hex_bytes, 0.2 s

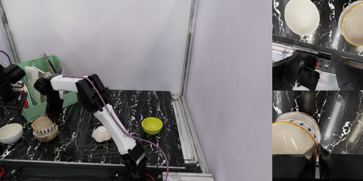R -410 632 813, -17 94 30, 97 12 19, 5. L -569 538 741, -18 92 34, 98 14 14, 69. Camera 732, 0 48 88, 100 0 0

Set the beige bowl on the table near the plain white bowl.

7E3811849800800800FFF800800800800800800404
